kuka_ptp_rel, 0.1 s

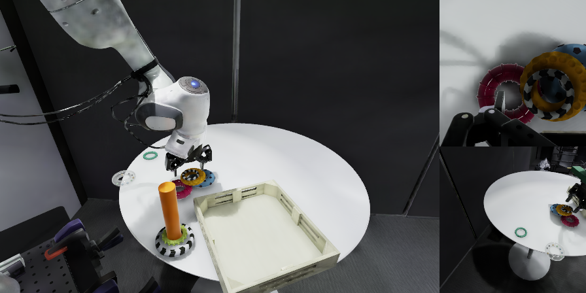R joints -6 24 9 -130 40 155 77, 548 55 75, 11 31 -94, 93 -36 -1, 88. Camera 185 -484 536, 60 63 -49, 72 -69 0

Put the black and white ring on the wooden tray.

; hold
